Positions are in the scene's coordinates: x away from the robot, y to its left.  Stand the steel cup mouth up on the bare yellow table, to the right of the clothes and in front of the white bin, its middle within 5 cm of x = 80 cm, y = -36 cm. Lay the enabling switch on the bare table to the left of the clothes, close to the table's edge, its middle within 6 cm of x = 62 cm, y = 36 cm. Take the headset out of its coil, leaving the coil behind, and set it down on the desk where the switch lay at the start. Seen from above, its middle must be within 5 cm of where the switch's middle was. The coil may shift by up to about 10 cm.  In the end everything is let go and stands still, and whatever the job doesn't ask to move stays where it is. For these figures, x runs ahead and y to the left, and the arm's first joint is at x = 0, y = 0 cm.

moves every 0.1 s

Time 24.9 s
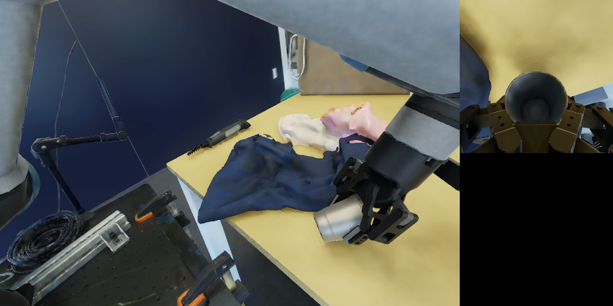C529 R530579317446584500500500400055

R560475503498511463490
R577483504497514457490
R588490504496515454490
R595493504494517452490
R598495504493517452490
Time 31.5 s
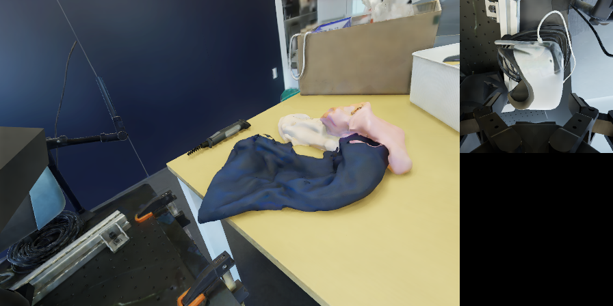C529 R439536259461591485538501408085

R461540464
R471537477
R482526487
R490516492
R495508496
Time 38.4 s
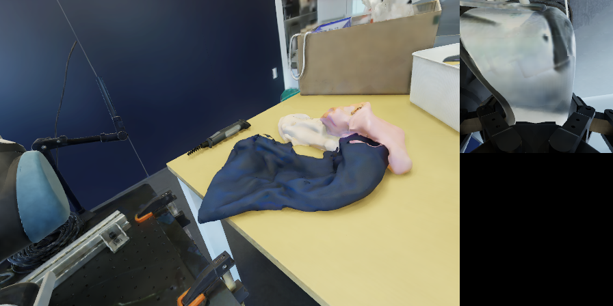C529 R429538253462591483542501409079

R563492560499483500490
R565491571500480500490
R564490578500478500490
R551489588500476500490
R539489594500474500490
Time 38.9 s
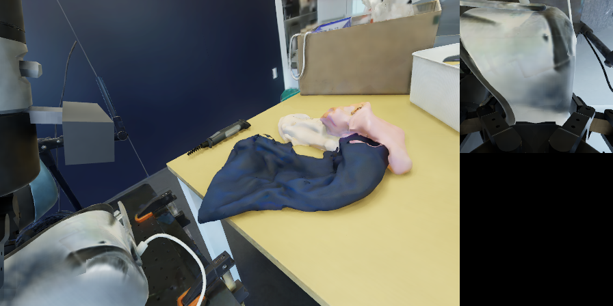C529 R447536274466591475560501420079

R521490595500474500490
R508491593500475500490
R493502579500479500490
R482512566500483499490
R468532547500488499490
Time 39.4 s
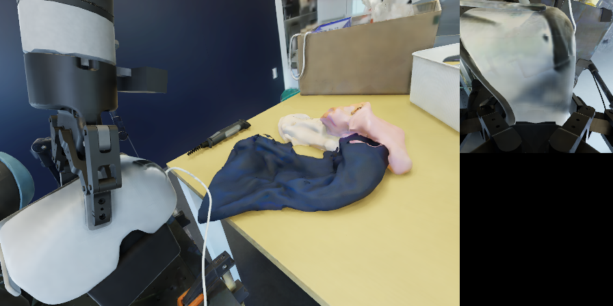C529 R449535299473591468577501437079

R457549533500492499490
R456558520500495500490
R458561512
R468552507
R477542504
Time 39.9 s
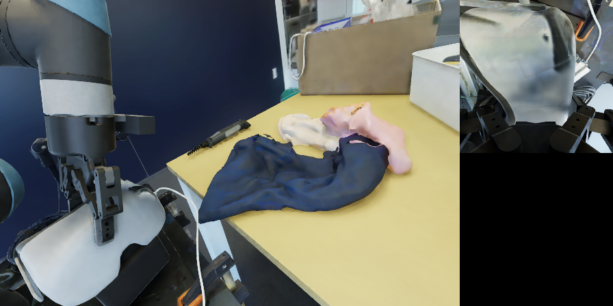C529 R437551305474591466581501441079

R486527502
R492516501
R496509501
R498504501
R499502501
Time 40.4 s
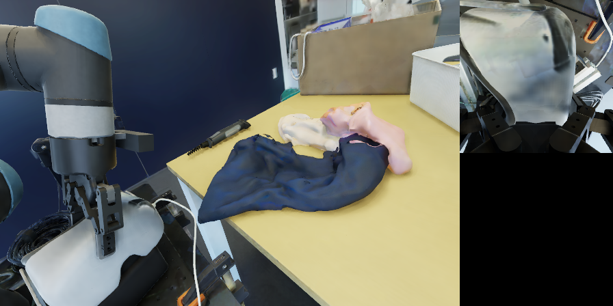C529 R435556306475591466581501441079

hold
hold
hold
hold
R500500500500500500514
R500500500500500500505
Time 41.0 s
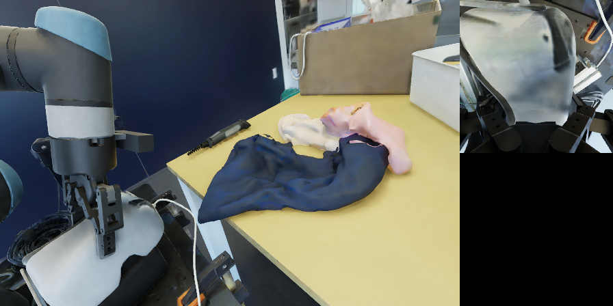C529 R435557306475591466581501441079

R500500500500500500505
R500500500500500500505
R500495501500500500505
R501489501
R502481503
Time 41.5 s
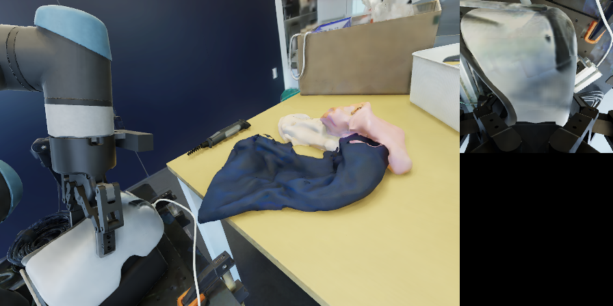C529 R435556306474591466581501441085

R504474504
R506462506
R507452508
R508443509
R508438510
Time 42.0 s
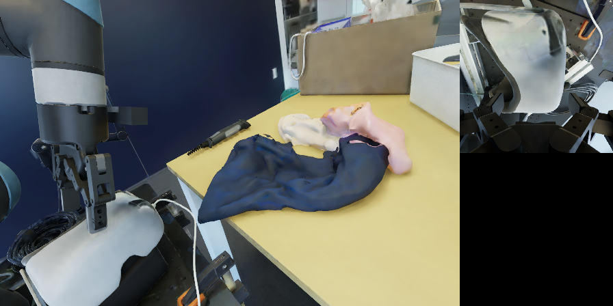C529 R436545308474590466581501441085

R507445509
R505455508
R504469505
R502481503
R501489502
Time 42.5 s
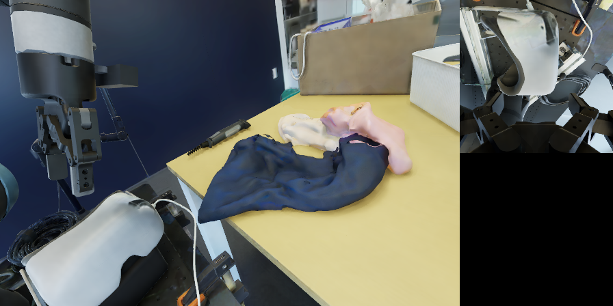C529 R438533310474590466581501441085

R501494501
R501496500
R501498500
hold
hold
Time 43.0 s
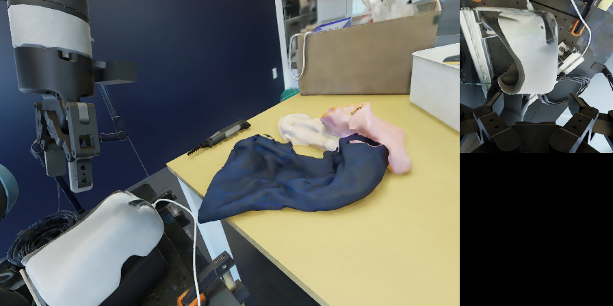C529 R438532310475591466581501441085

hold
hold
hold
hold
hold
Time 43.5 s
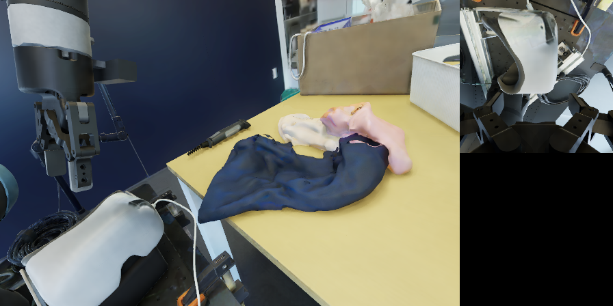C529 R438531310475591466581501441085

hold
hold
hold
hold
hold
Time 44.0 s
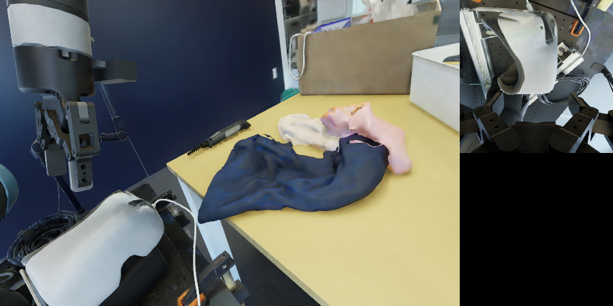C529 R438531310475591466581500441085

done
